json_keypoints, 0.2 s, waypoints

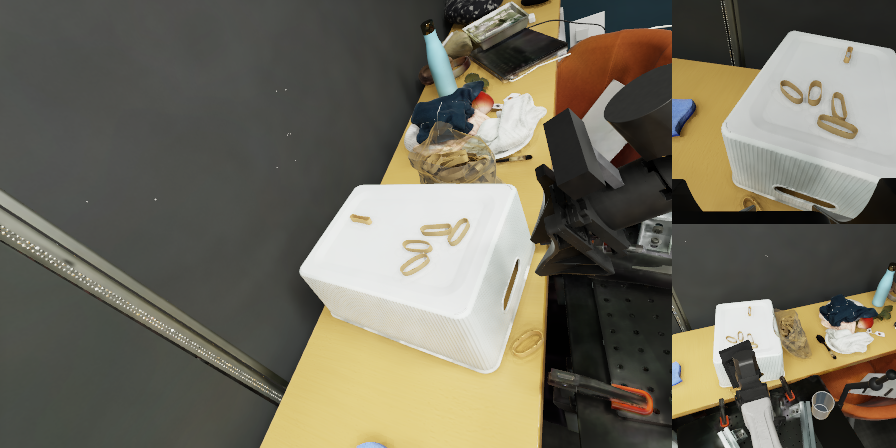R 315 61 181, 85 24 -46, 31 -95 6, 48. Camera 218 352 582, 69 -43 -58, -72 -51 -48
{"arm": {"points": [212.5, 32.0, 236.9, 304.2, 93.6, 179.0, 325.1, 28.9, 183.3]}}

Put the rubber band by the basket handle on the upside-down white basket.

{"arm": {"points": [211.0, 33.8, 199.1, 293.5, 104.3, 137.4, 320.8, 41.5, 140.3]}}
